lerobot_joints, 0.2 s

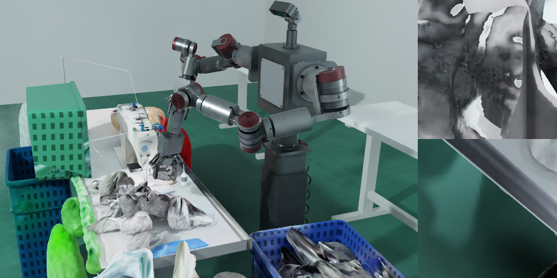R joints 135 -27 -88 -122 85 130 13, 306 -468 161, 27 0 -96, 63 -76 17, 82. L joints 11 89 -34 -45 -68 81 25, 521 93 121, 10 -36 -93, -98 -21 -2, 61. Camera 939 1739 883, -32 -88 -34, -94 34 0
{"right_j1.pos": 135.2, "right_j2.pos": -26.7, "right_j3.pos": -88.0, "right_j4.pos": -122.2, "right_j5.pos": 85.3, "right_j6.pos": 130.0, "right_j7.pos": 12.9, "right_grip.pos": 99, "left_j1.pos": 11.3, "left_j2.pos": 88.8, "left_j3.pos": -34.2, "left_j4.pos": -45.4, "left_j5.pos": -68.1, "left_j6.pos": 80.8, "left_j7.pos": 25.0, "left_grip.pos": 74}

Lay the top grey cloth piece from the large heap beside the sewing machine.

{"right_j1.pos": 135.2, "right_j2.pos": -26.7, "right_j3.pos": -88.0, "right_j4.pos": -122.2, "right_j5.pos": 85.3, "right_j6.pos": 130.0, "right_j7.pos": 12.9, "right_grip.pos": 99, "left_j1.pos": 15.6, "left_j2.pos": 92.3, "left_j3.pos": -31.8, "left_j4.pos": -48.6, "left_j5.pos": -65.2, "left_j6.pos": 77.6, "left_j7.pos": 19.6, "left_grip.pos": 67}
